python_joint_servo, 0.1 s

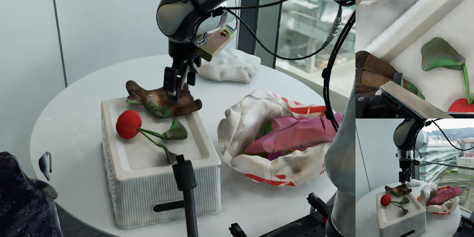R joints 18 6 -5 -127 1 135 -23, 530 120 285, 1 1 -100, -58 82 0, 88. Camera -501 641 1017, 73 -36 -57, -44 -90 0
arm.servo_j([0.312, 0.097, -0.092, -2.224, 0.015, 2.350, -0.405])
arm.gripper.move(0.088)

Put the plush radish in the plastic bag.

arm.servo_j([0.351, 0.202, -0.069, -2.097, 0.005, 2.321, -0.261])
